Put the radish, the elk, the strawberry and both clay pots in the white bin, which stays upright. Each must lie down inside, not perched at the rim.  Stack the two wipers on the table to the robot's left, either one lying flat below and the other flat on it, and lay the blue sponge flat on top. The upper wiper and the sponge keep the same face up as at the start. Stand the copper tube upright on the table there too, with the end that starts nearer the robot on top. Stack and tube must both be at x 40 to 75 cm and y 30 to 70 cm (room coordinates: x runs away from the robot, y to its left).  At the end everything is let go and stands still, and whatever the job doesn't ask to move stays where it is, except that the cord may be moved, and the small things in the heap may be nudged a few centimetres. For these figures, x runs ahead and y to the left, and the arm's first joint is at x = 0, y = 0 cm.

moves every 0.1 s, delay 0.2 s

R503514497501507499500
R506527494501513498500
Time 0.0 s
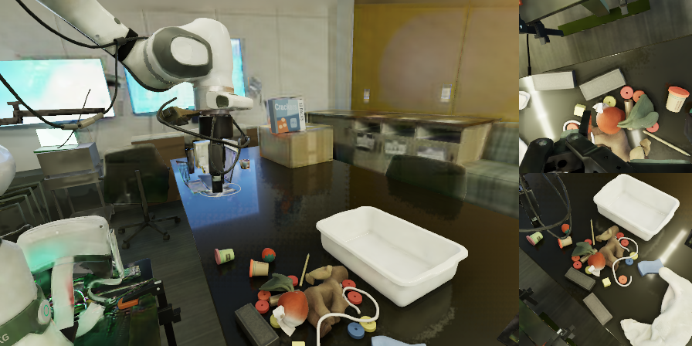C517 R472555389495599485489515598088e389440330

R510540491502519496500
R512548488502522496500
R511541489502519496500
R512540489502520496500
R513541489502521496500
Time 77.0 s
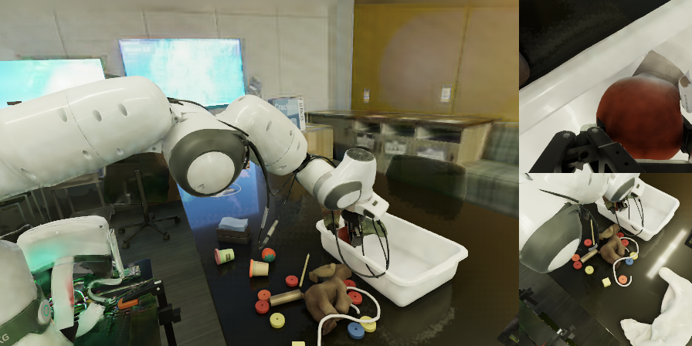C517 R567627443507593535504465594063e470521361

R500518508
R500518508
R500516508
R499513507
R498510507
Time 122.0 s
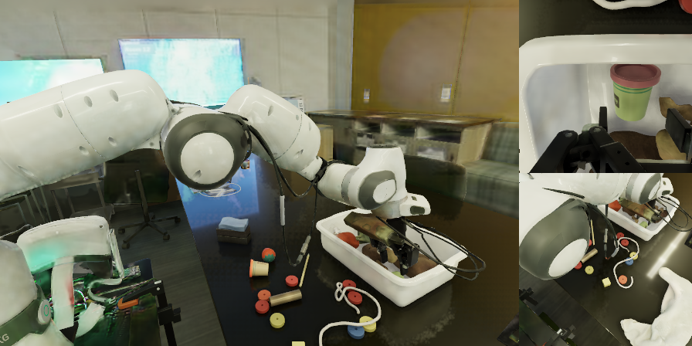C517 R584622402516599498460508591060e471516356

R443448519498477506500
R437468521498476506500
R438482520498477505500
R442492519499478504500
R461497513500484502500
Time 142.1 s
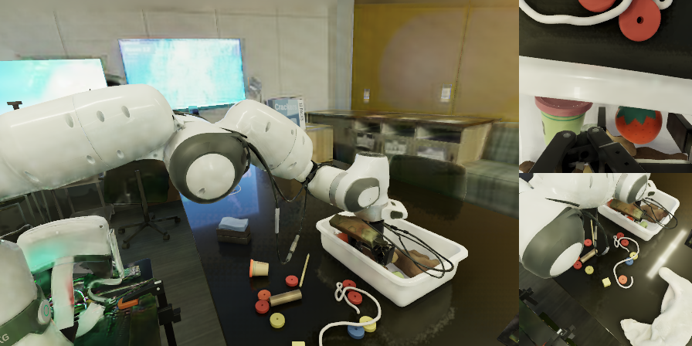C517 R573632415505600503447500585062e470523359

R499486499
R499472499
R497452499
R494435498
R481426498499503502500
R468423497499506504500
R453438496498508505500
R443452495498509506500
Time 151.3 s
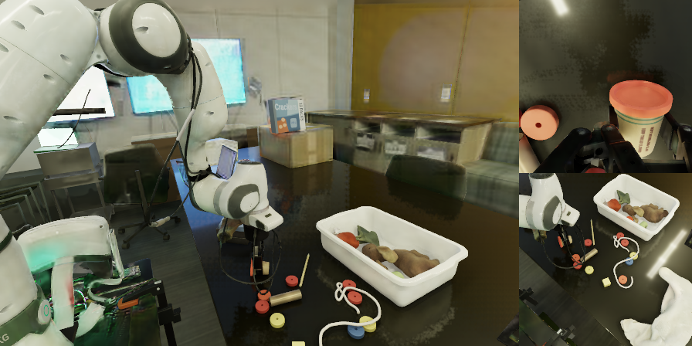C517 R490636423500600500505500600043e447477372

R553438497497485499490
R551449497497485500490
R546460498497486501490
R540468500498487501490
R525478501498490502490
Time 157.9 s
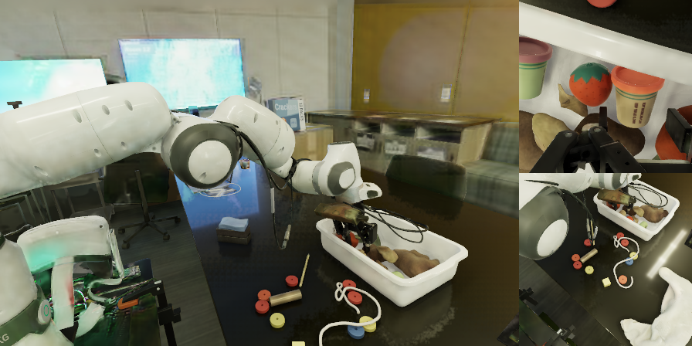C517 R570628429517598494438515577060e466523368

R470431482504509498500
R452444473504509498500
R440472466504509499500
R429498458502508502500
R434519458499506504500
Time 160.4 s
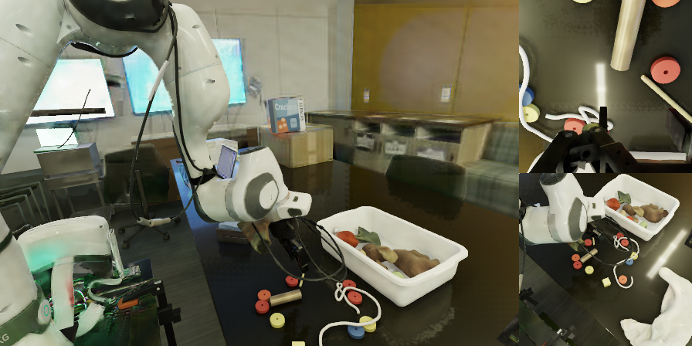C517 R517617400529595506464505593060e444467364

R476503489503504499500
R482503490502503499500
R487503492502503499500
R488504492502503499500
R488505493502503499500
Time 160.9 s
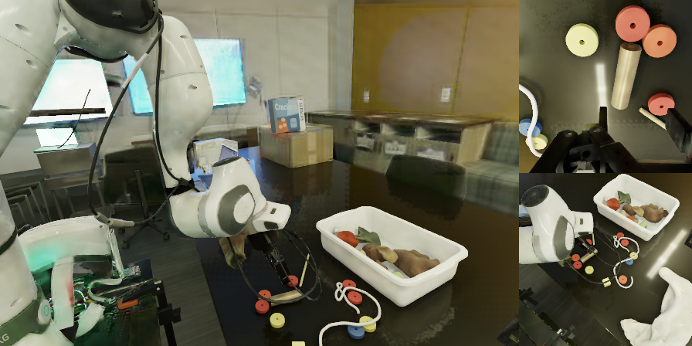C517 R506620395531595508467503594060e438467370

R490504495502503499500
R491504496502503498500
R493503496502503498500
R493504496502503499500
R493504496502502499500
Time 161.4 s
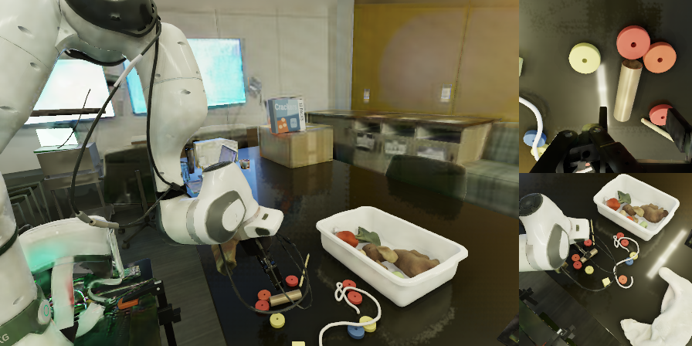C517 R501621393531595509469502595060e436468372

R496502497
R498501498
hold
hold
hold
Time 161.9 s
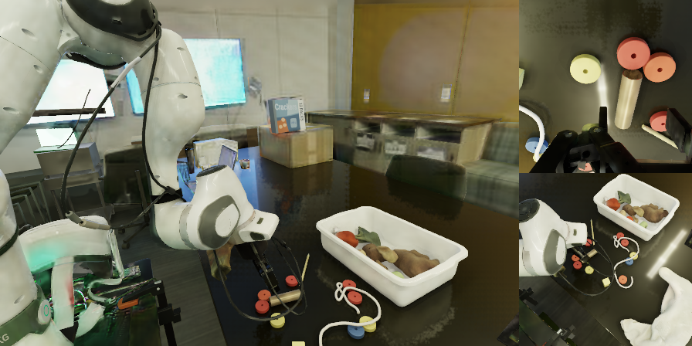C517 R499622391532594509470501595060e436468374

hold
hold
hold
hold
hold
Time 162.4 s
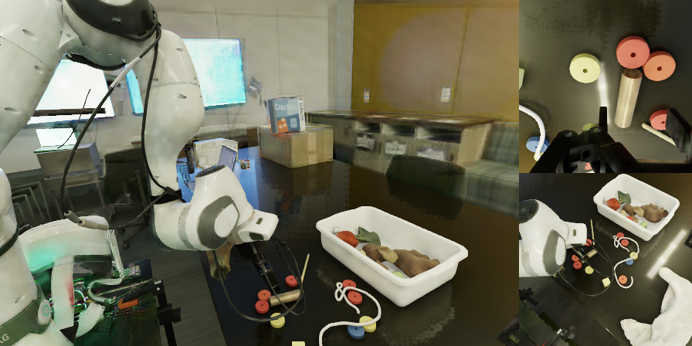C517 R499622391532594510471500596060e436469374

hold
hold
R502510501500501500470
R503520502500502500470
R504529503500502500474
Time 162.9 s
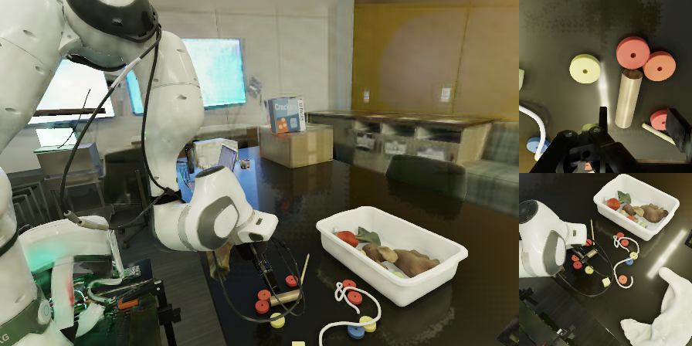C517 R499622391533594510471500596058e436470375

R505532506500502500483
R506531508500501500492
R506523508
R507519508
R507516507
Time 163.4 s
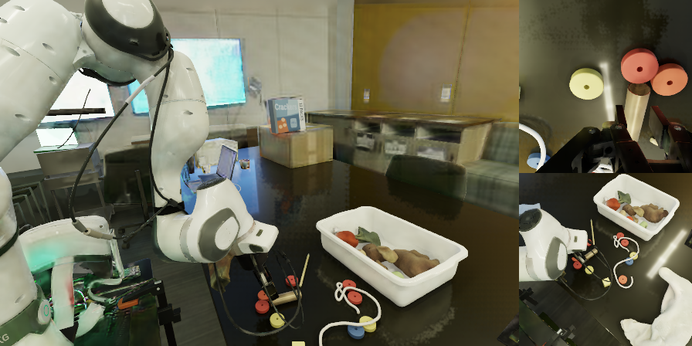C517 R499630391533594508474501597030e438476379

R506514507
R506514507
R505512507
R505512506
R506512506
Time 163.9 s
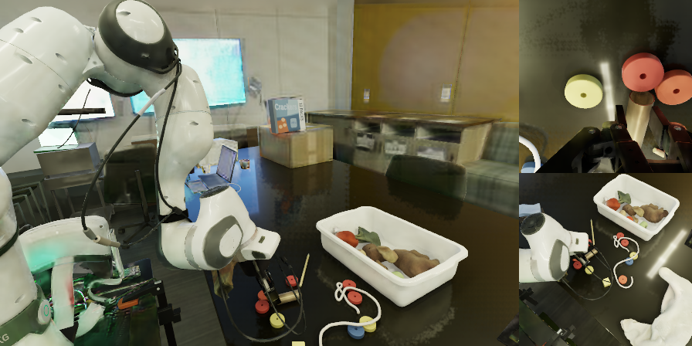C517 R501634391533594508474502596030e439481382

R505511506
R505509505
R504506505
R503505505
R503503505
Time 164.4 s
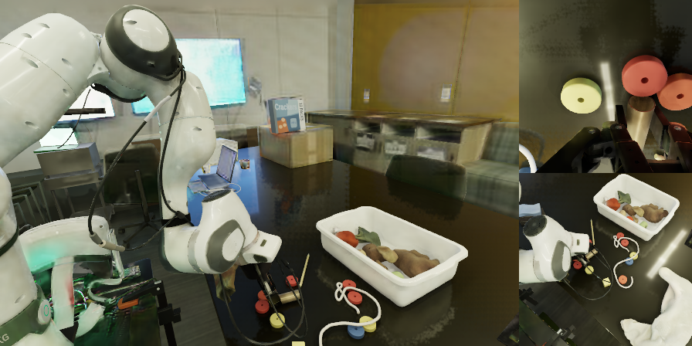C517 R501637392534594507474502596030e440484383

R502503505
R503503503
R502502502
hold
hold
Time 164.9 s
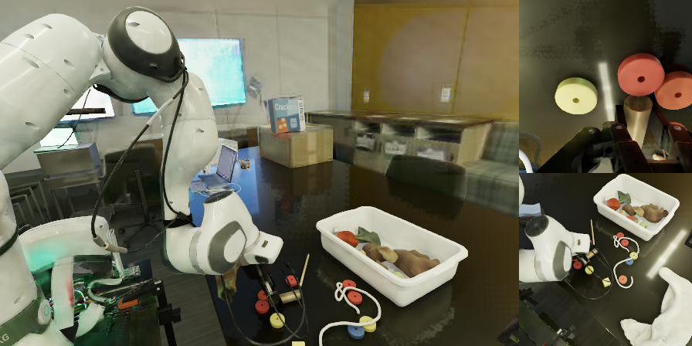C517 R502638393533594509474500597030e441484383

hold
hold
hold
hold
R499500499499500500470
R499499499499500500470
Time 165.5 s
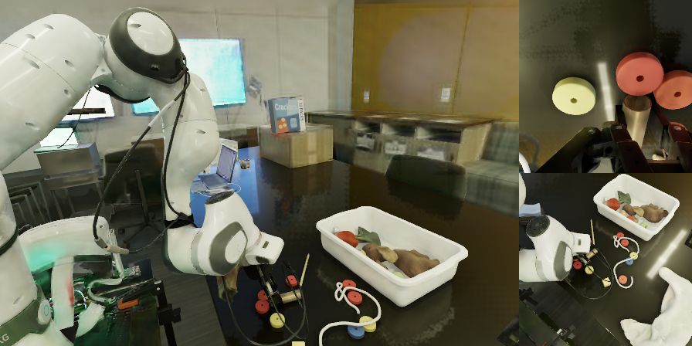C517 R502638393533594509475500597030e442484382

R499499499499500500474
R499499499499500500476
R499499499499500500476
R499499499499501500476
R499499499
R499499499
R499499499
R499499498
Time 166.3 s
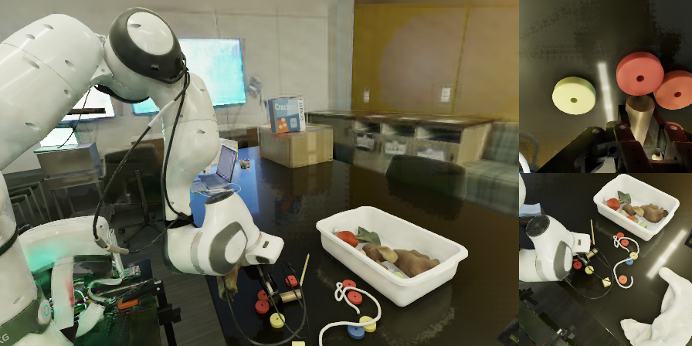C517 R502638393533594509474500597024e442484382

R499499498
R500499498
R500499498
R500499498
R500499498
R499499499
R499500499
R499485499
R499470500
R497458504505503508490
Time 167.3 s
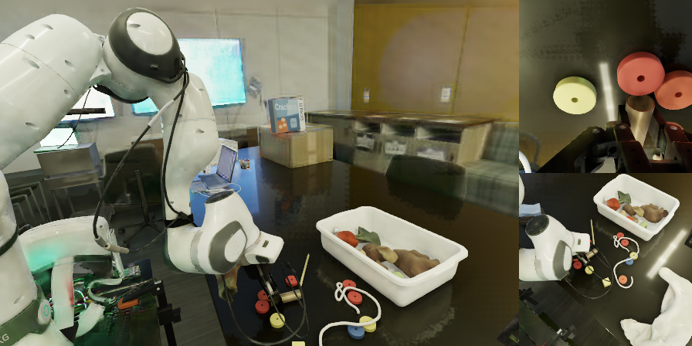C517 R502638393533594508474501597024e442483381

R494450509509505514490
R491450514512507518490
R499453510511506514490
R500457509510506513490
R498468509508505510490
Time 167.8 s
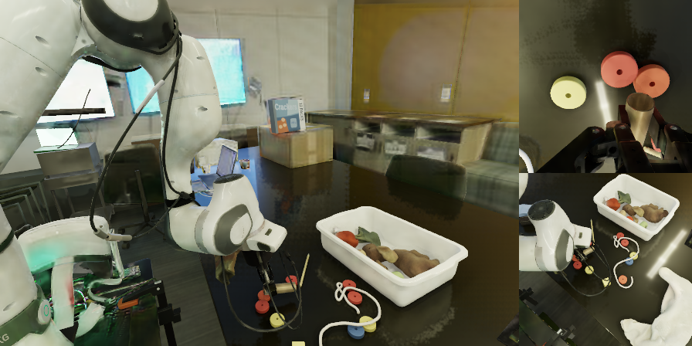C517 R499629395520597510481494598024e446472366

R489472519509505514490
R485472526510506517490
R483472532511508520490
R486472535512509521490
R488477539512510522490
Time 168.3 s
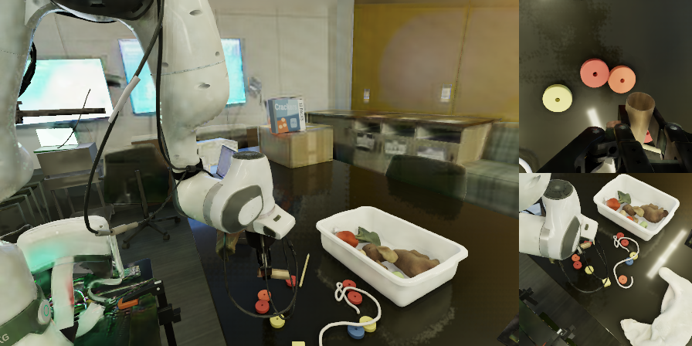C517 R494618398502599517493483598024e452463339

R488483544513510523490
R488488549513511524490
R489491551513511524490
R490492551512511525490
R491493551512512525490
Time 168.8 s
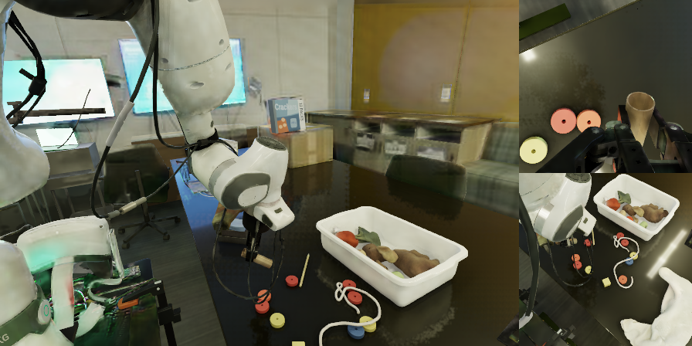C517 R483611408475594525510477597024e455465325

R492493551511512526490
R493494551510513526490
R493495550508513527490
R493497550507513527490
R493500551505513528490
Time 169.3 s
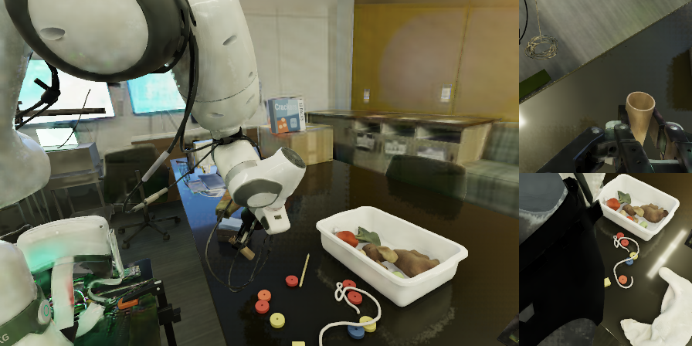C517 R473609421450580534527477593024e463476322

R492503552504512528490
R493508551503512528490
R494514549502511529490
R497523543501510528490
R501528538500510527490
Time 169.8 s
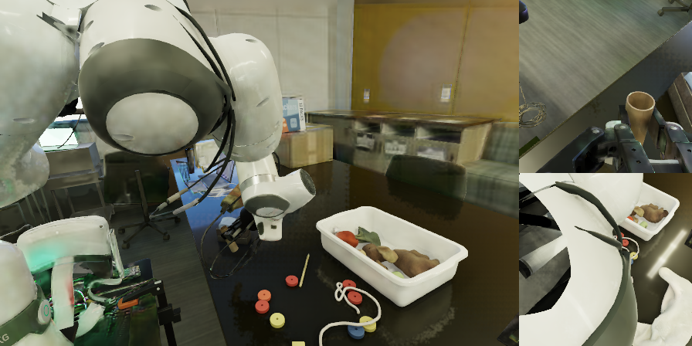C517 R464608433432560541541484590024e471490323

R506527531500509522490
R510528524500508515490
R514526518500507509490
R515523514499506506490
R515520511498505504490
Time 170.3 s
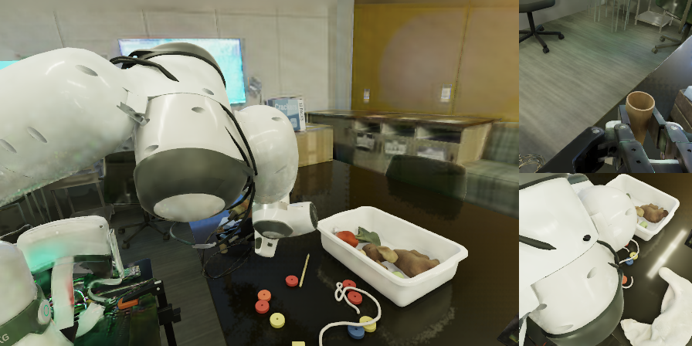C517 R458614443419538545548497588024e476510328

R514519510498505503490
R513518509498504502490
R513519507498504501490
R513519506498504501490
R513518506498504501490
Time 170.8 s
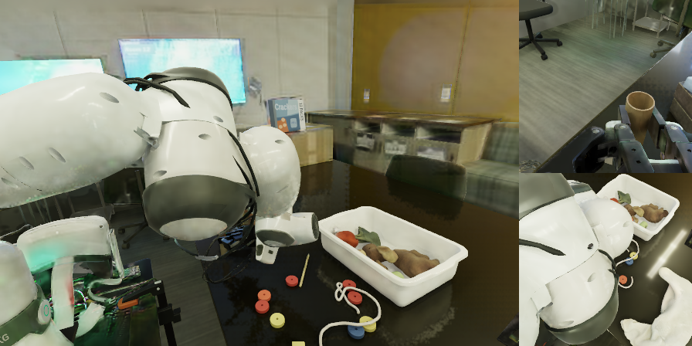C517 R458619445418534547549499587024e477517330

R513515505499504501490
R512513505499504501490
R512512505499504500490
R512511504499504500490
R512510504499504500490
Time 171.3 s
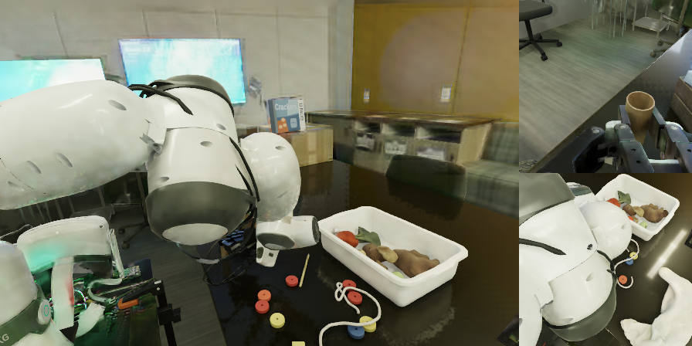C517 R458621445418533547549500587024e477519331

R512510504499504500490
R510510504499503500490
R507507504499503500490
R504505504
R502502503
